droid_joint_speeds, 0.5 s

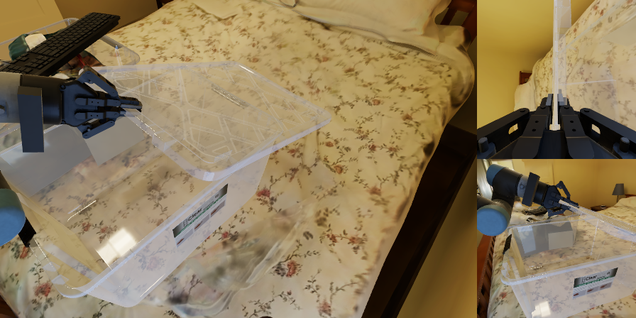R joints -184 -89 125 -189 -111 90, 578 11 370, 81 -41 -41, -45 2 -90, 6. Camera 408 -396 718, 47 40 -79, 65 -76 0

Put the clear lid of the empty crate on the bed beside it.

[-0.09, -0.07, -0.13, -0.01, 0.08, -0.02, 1.00]
